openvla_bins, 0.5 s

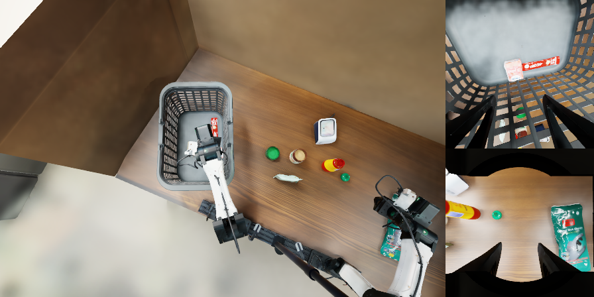R 663 225 987, 18 -19 97, 89 46 -8, 62. L -43 9 1030, 1 -3 100, 11 -99 -3, 73. Camera 1199, 0 -19 -98

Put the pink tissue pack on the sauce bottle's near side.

128 128 128 128 128 128 154 132 129 141 123 127 117 193
